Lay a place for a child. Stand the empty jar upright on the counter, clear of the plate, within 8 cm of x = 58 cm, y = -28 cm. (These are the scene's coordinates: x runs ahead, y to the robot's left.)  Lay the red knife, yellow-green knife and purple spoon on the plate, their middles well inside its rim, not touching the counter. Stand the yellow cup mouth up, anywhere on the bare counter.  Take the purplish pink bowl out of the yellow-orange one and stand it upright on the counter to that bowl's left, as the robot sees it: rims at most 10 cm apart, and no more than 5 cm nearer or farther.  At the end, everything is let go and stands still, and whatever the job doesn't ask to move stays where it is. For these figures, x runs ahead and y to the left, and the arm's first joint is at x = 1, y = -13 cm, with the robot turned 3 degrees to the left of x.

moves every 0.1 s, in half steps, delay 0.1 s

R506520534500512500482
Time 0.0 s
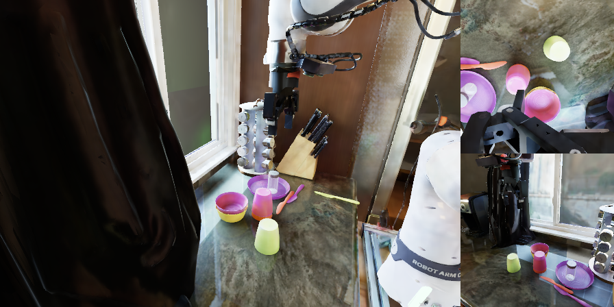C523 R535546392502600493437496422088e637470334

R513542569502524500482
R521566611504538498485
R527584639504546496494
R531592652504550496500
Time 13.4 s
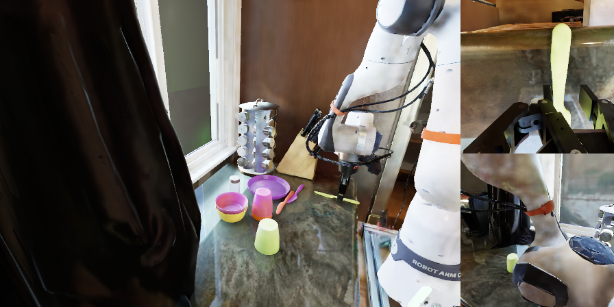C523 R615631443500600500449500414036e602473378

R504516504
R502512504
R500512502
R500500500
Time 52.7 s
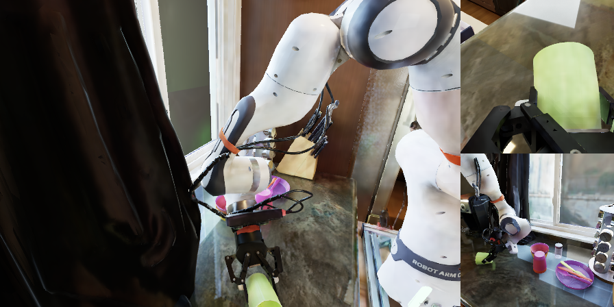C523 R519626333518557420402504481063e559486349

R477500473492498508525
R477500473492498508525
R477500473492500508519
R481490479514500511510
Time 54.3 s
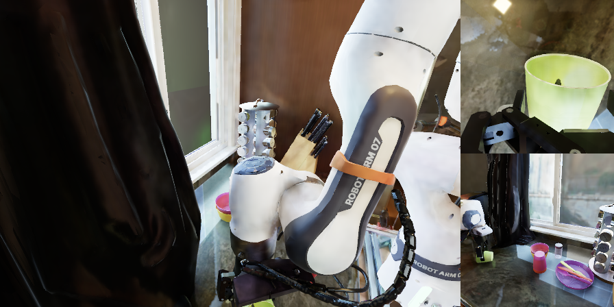C523 R514627332503600502403503478088e583472336

R514494501583504524500e509506442
R512498505585504524500e502518420
R505500512587504524500e493528396
R491496516569504521500e492526412
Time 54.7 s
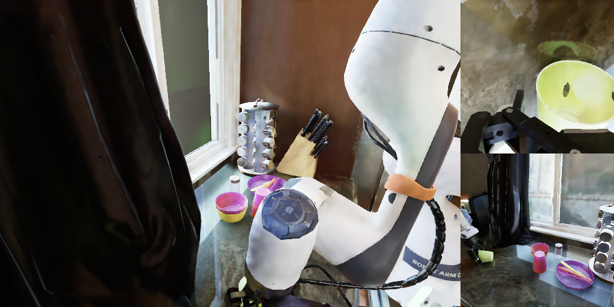C523 R517628331496595532402503479088e584472330

R481492513545502516500
R479490515523502511500
R485484519512502507500
R491480520508502504500
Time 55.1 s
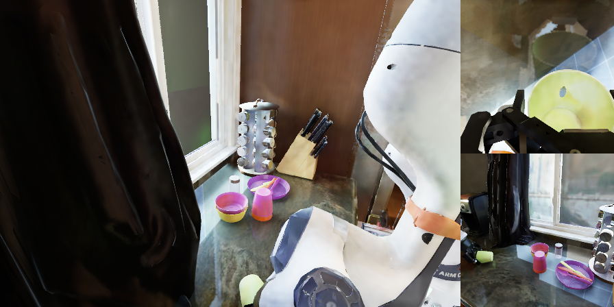C523 R516630330490585551402501479088e583476319

R497478516506502504500
R499480512
R504484504
R506488498
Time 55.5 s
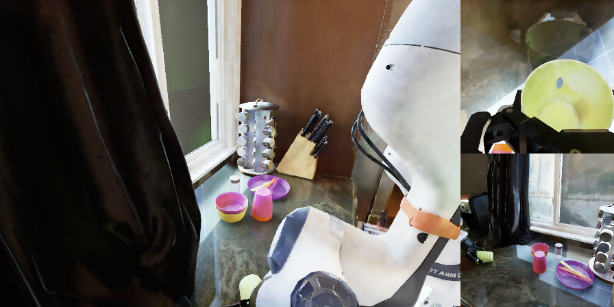C523 R515628333489583555402500480088e582476319

R508492494
R510496494
R510500496
R508502500
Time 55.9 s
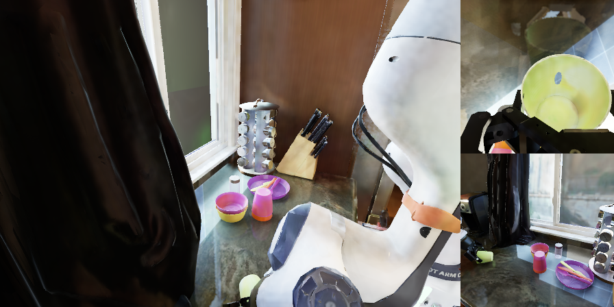C523 R515627333489583554402500480088e583475321

R504504502
hold
hold
hold
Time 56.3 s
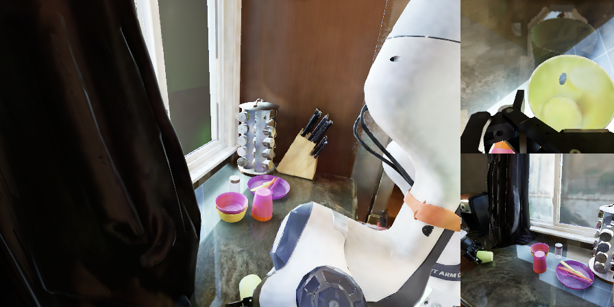C523 R516627333489583554402500480088e584475321

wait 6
R498502498500500500460
R498502498500500500460
R498502498500500500460
R498502498500500500460
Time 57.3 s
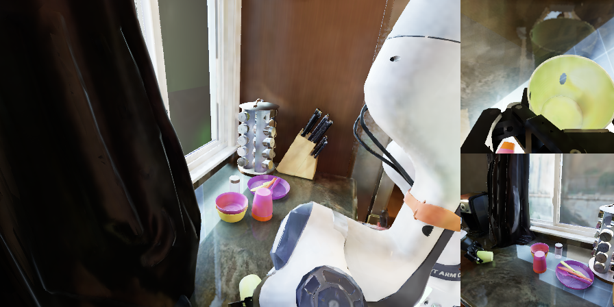C523 R516627333489583554402500480068e584475321

R498502500500500500460
R500502500500500498460
R500478496482500495460
R502454494464500492460
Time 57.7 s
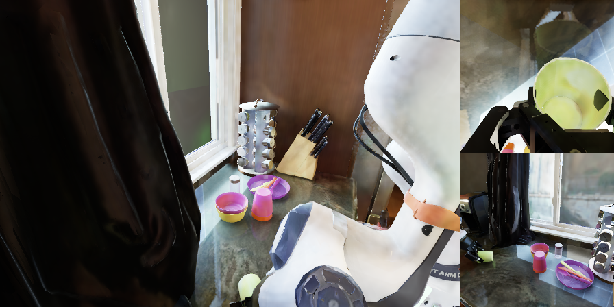C523 R515627333489584554402500480066e584474323

R505446488439502487490
R513444487419504484490
R519450485407504484490
R521456481405504485490
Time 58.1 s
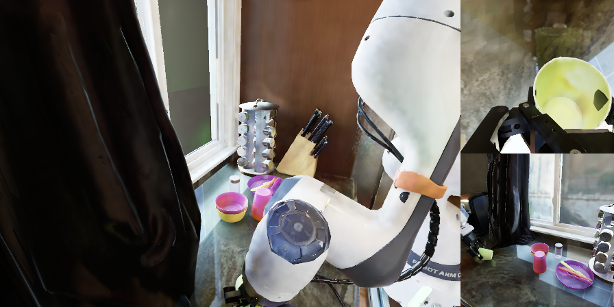C523 R514623331495595532401500483065e587471332

R521464475404502487490
R518470469402500487490
R514474467398500489490
R510474466392502489490
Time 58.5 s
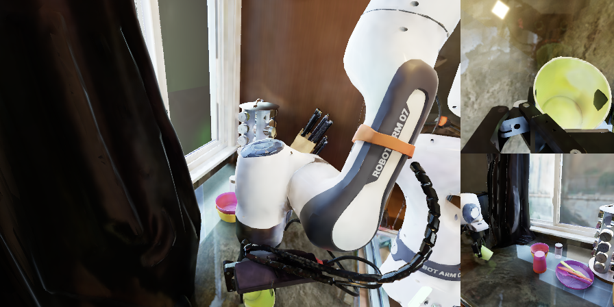C523 R516619331503600493401502487065e591468343

R504472460386502491490
R488468457382504494490e414532462
R471478469396504499490e386548447
R461494484416506504490e367562442
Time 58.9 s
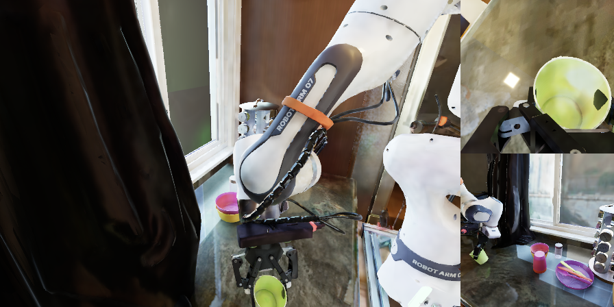C523 R521616325511580441401505488065e586470343

R464520498450502504490
R474542497474498503490
R481540487488496501490
R483528485494496500490
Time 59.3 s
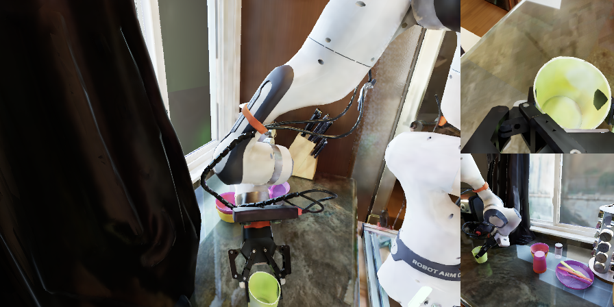C523 R519617326508567426401501490065e575475338

R484514489
R482502493
R484498497496502504490
R486498495496504504490
